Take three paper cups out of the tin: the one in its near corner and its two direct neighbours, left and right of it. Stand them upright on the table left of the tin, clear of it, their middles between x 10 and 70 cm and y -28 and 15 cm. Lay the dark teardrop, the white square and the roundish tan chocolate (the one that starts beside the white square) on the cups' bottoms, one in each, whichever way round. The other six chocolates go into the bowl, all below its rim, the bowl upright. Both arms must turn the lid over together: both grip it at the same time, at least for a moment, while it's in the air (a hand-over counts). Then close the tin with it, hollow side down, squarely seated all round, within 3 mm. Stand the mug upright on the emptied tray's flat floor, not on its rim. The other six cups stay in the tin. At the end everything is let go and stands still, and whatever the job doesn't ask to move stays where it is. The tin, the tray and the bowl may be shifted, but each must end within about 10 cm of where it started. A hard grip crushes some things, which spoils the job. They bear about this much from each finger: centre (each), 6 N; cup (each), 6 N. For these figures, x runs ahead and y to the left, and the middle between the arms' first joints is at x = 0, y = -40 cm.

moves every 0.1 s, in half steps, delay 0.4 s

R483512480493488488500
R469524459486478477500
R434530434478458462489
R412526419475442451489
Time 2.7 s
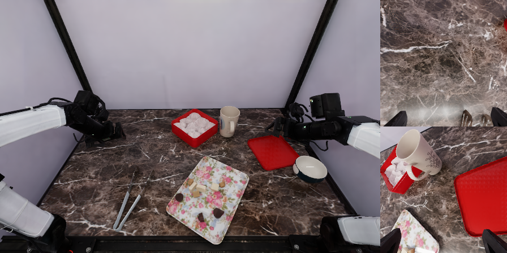C541 R582619380465569564589545501096 L423633388522589540595472510095

R393516413475430444484
R384510413476424441491
R386512409477422439486
R389514406475422438491
R391514406475422438486
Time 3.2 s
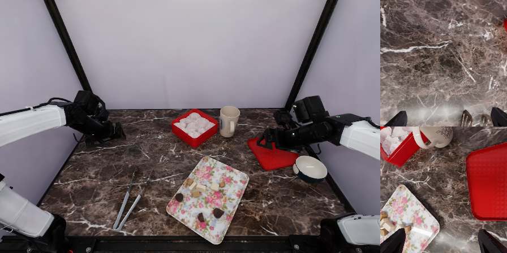C541 R567625368463583543593530522082 L423633388522589540595472510095

R391510406475422438491
R397508414478426443488
R405506421480430448492
R423502443486446462492
R434498461492460472500
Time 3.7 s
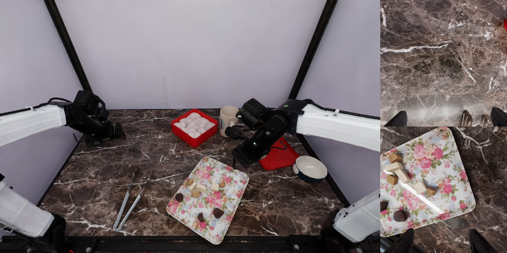C541 R541628352477596514577509563063 L423633388522589540595472510095

R470492481497476482500
R495488490499488489500
R514488496500494492500
R513486498502496494500
R510486501501496496500
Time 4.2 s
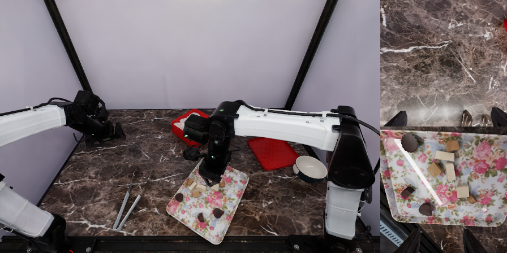C541 R517631340498600498549503587051 L423633388522589540595472510095

R508486500501496496500
R506486502
R501490502
R501496502
hold
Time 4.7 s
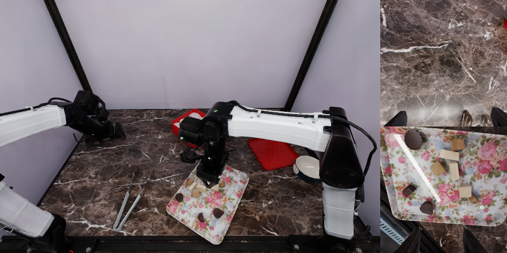C541 R518631339501600497547502588051 L423633388522589540595472510095

hold
hold
hold
R484516504501530502500
R470530508503562505500
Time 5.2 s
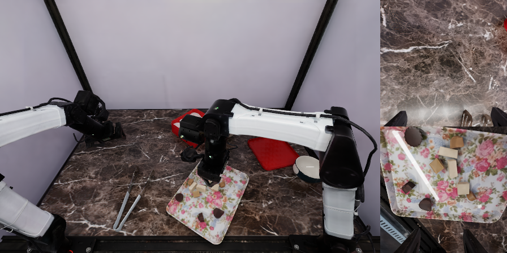C541 R519630339502600498546501589051 L423633388522589540595472510095

R453552511503594505490
R440572511501616504490
R436582510501620504488
R436580510501620504494
R447562509503594505493
R456548506503570503500
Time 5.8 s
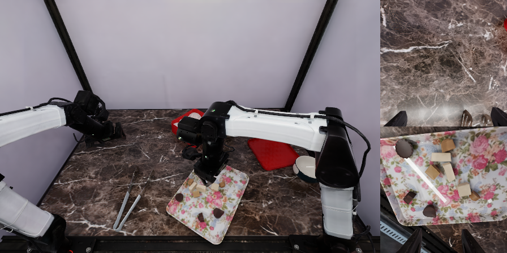C541 R516635340502600498571500570042 L423633388522589540595472510095

R470526503503544505500
R479514502503526505500
R485504500503516505500
R488504498501510502500
R490504499501506502500
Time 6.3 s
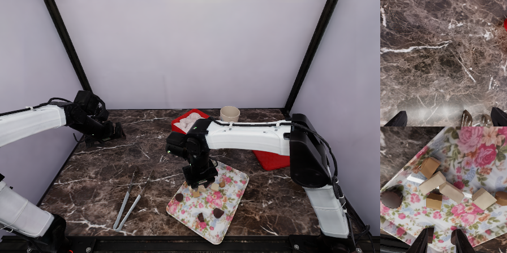C541 R508647341504600497596497527033 L423633388522589540595472510095

R490504499
R492504498
R496504499
R498504499
hold
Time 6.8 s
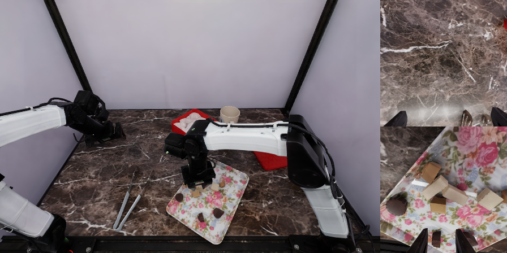C541 R507647341502600498598498522033 L423633388522589540595472510095

hold
hold
hold
hold
R496520501501500502504
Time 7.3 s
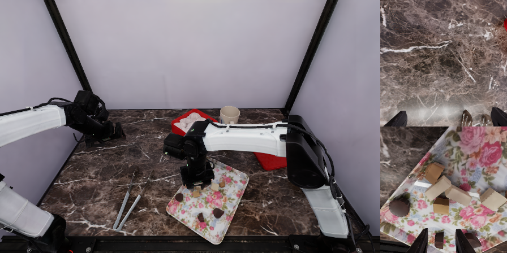C541 R506648341502600499598499521033 L423633388522589540595472510095

R489540501503500505500
R492556500
R502566494
R509564492497500495500
R515560492496500493500
R512542493497500495500
R514528494
R512516495
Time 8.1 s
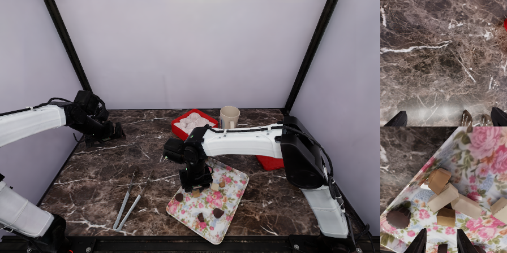C541 R505655341499600500598501521036 L423633388522589540595472510095

R510510495
R512510493
R514510494
R512508493
R507502496
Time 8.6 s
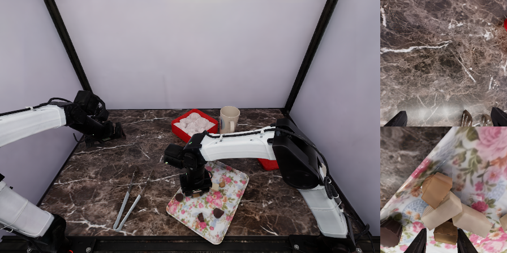C541 R505659341500600499598500521036 L423633388522589540595472510095

hold
hold
hold
R498496499
R498496501
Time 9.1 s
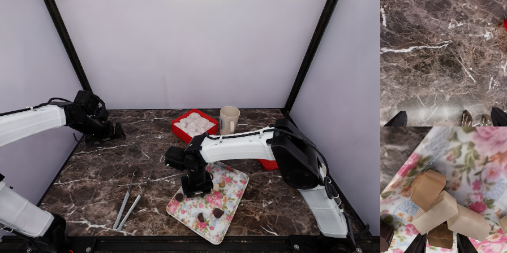C541 R507661340502600498598498521036 L423633388522589540595472510095

R498496499
R500496500
R500496500
R499496502
R498496501
R498496501
R499496502
R500496500
R498496499
R498496501
R499496502
R499496502
R500496500500500500479
R500496500500500500479
R498496499500500500486
R498496501500500500492
R498496501500500500492
R498496501499500502492
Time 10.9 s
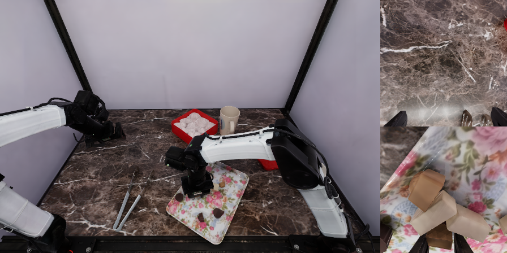C541 R507661340502600498598498521024 L423633388522589540595472510095

R505470497499500498490
R514444494498500493490
R523414507499498498490
R530394519499496502490
R570410551501494502490
R606434578501494502490
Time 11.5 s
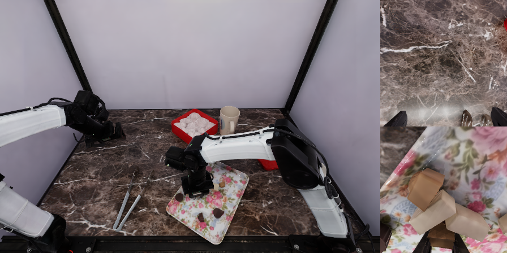C541 R507660340503600498598497521024 L423633388522589540595472510095

R642462596
R664482594496494493490
R663492581496492493490
R660492572495488494490
R665494556495488494490
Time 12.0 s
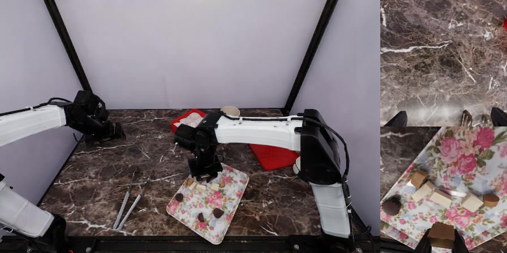C541 R519642351498600500598502519024 L423633387522589540595472510095

R667492549497486497490
R671496529498486501490
R671498516498486506490
R669502501501484511490
R665504494504484516490
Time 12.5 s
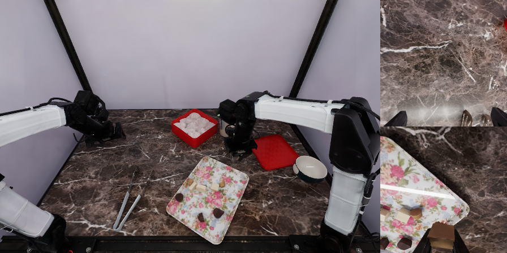C541 R547638366499600500599501516024 L423633387522589540595472510095

R660508484503484518490
R657510479504484520490
R645514475504486520490
R637516470505486518490
R604516475502490515490
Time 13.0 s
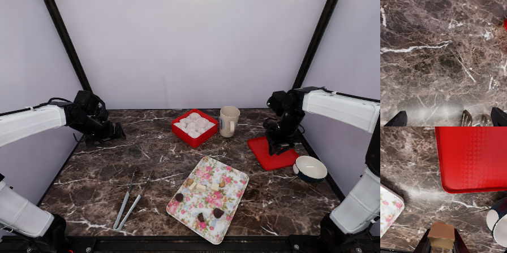C541 R588635369495600502599505512024 L423633387522589540595472510095

R577516480500496513490
R533516487498494512490
R504516493497492511490
R489516497497490510490
R488516498497492510490
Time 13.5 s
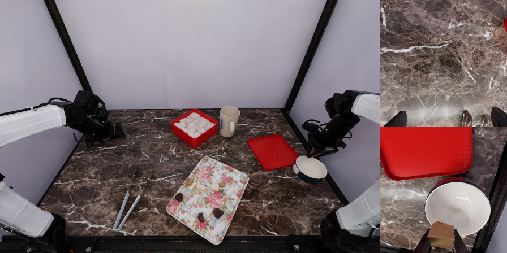C541 R618634365489599507599511507024 L423633387522589540595472510095

R488516498495494509490
R488516498495496509490
R488516498495496509490
R492516498496498507490
R495512496496498505490
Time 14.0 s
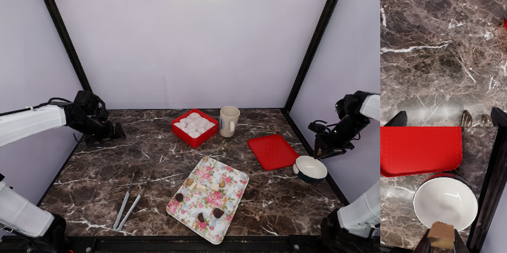C541 R619634364487599508599512510024 L423633387522589540595472510095

R497508495
R499504496
R501504498
hold
hold
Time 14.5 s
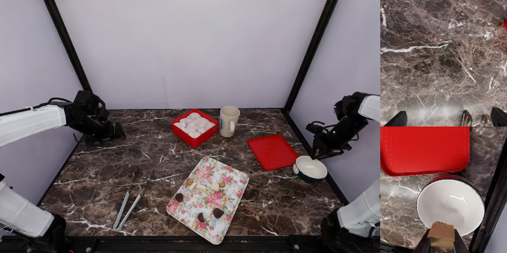C541 R618636364484598506598516511023 L423633387522589540595472510095

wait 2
R502524513505502497490
R503548526510504495490
R496576528510504495490
R492588533510504495490
R489582524505502497490
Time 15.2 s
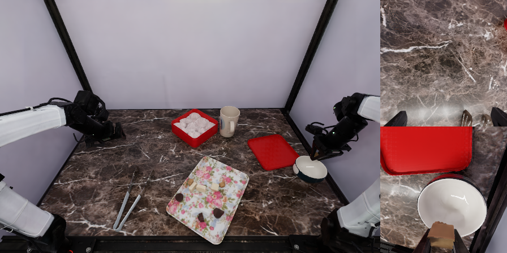C541 R618636364483598506598516512023 L423633387522589540595472510095

R487572515502500499490
R493542515
R497518518506502495490
R500500521507502496490
R501496519507502496490
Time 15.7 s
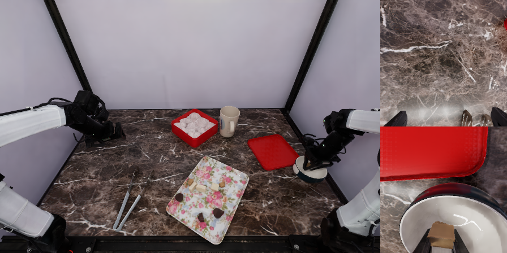C541 R616652363482598503598517511023 L423633387522589540595472510095

R502496515505502497490
R500496513
R499496510
R500496508
R503496505
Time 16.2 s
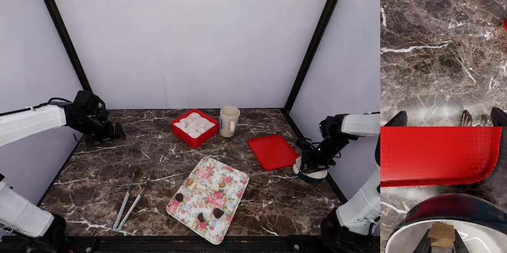C541 R615656364483598504598517511023 L423633387522589540595472510095

R503496503
R503496503
R503496503
R503496503
R503496503
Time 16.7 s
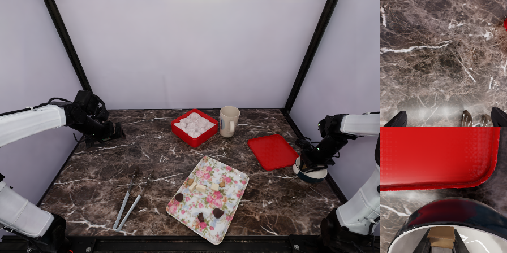C541 R615656365483598505598516511023 L423633387522589540595472510095

R503496503
R503496503
R503496503
R503496503
R503496503
R503496503
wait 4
R499500498500500500514
R499500498500500500509
R499500498500500500507
hold
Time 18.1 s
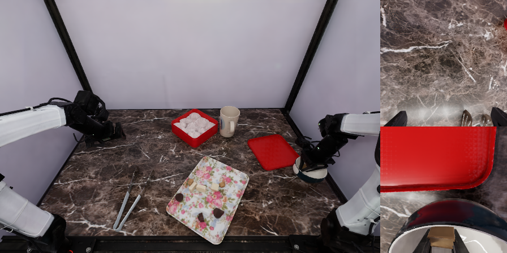C541 R615656365483598506598516511023 L423633387522589540595472510095

hold
hold
hold
R496474484493500502500
R495446469486500504500
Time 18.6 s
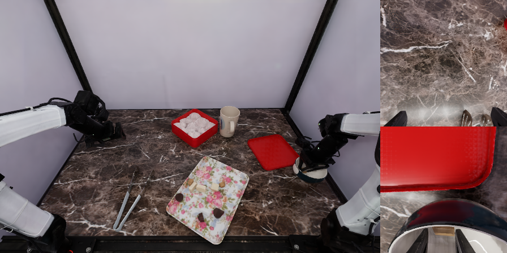C541 R615656365483598505598516511033 L423633387522589540595472510095

R497406476489504501500
R497378489494506498500
R450404512499494491504
R402442527496484486500
R350484532490472484508
R335502535488470484506
R337512534489474482508
R339518528489476482505
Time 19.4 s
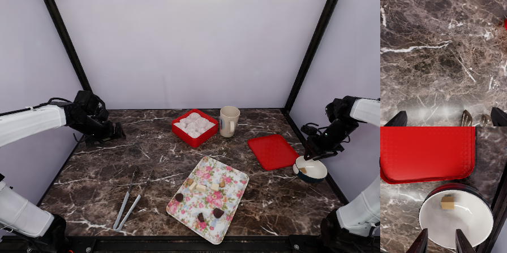C541 R613638367487599507598512512034 L423633387522589540595472510095

R337522507489478482507
R335524494491478483505
R335528473494474486500
R336532461495470490500
R340534447496470493500
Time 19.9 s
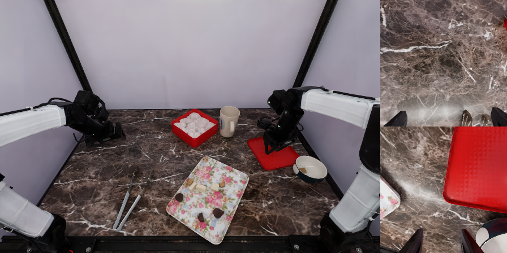C541 R577636374494600502592505540046 L423633387522589540595472510095

R344534442496470493500
R346538434496472493500
R351540427496472493500
R362540425496476493500
R372540427496476493500
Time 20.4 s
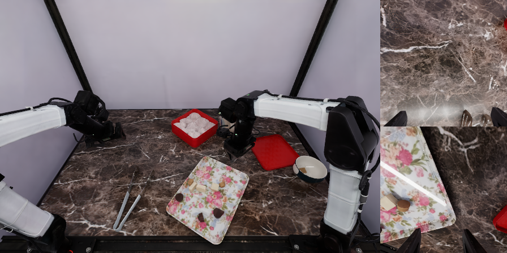C541 R542640367498600499579502561049 L423633387522589540595472510095

R398534444498482493500
R420532459500486494500
R461526478498494493500
R488520490498500493500
R504518499498502493500
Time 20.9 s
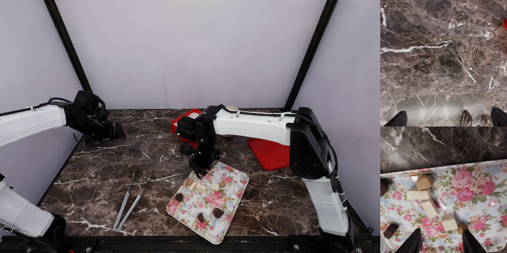C541 R510644353499600499563502578049 L423633387522589540595472510095

R506518500498502493500
R506518500498502493500
R506518500498502493500
R504516501500502494500
R503514503
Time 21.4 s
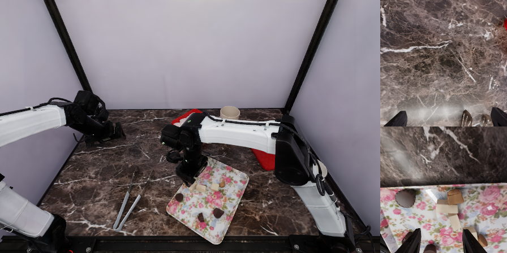C541 R502646348499600499558502581049 L423633387522589540595472510095

R501506502
hold
hold
hold
R494516505501500504500
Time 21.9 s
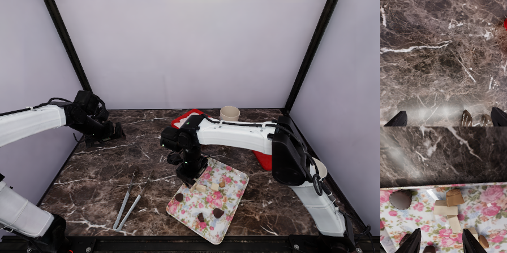C541 R503649348502600498559500581049 L423633387522589540595472510095

R493534508502500507500
R496550505
R503560503
R508556500500500500500
R508550500498500499500
R508538500
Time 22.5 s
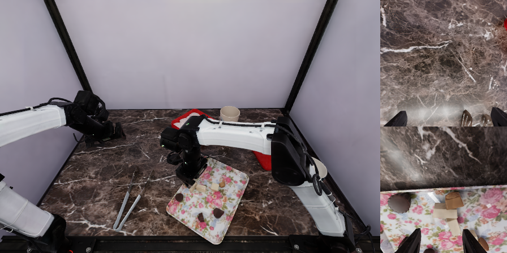C541 R503651349501600499559500581049 L423633387522589540595472510095

R508530500
R508524500
R509522499
R511522499
R509518497
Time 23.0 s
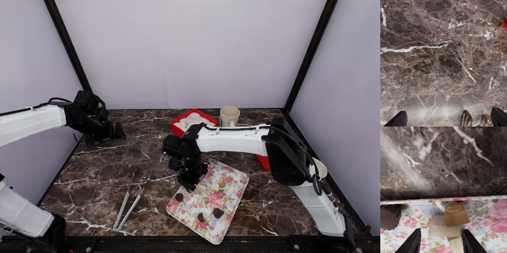C541 R503657349501600499559500581049 L423633387522589540595472510095

R505510497
R501504498
hold
hold
hold
